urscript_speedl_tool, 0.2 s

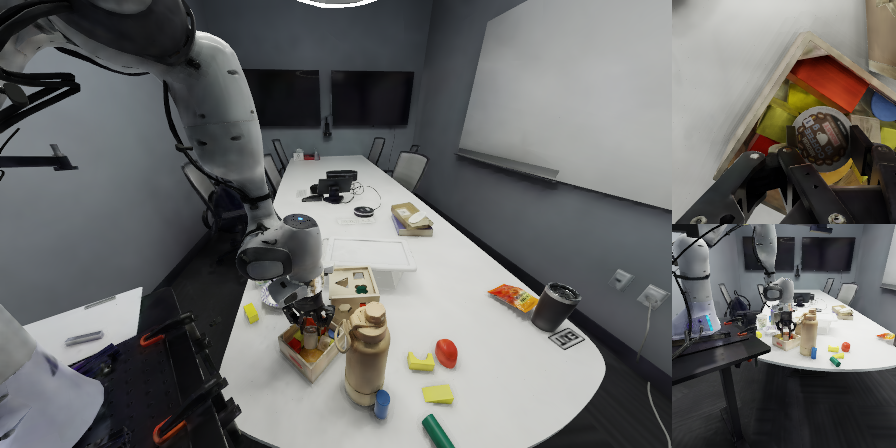R -76 535 395, 0 100 0, 99 0 -12, 44. Camera 597, 0 45 89, 100 1 0

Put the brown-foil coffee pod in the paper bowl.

speedl(in_tool([0.008, -0.007, -0.212, 0.05, 0.09, -0.16]), a=5)
rq_move(244)
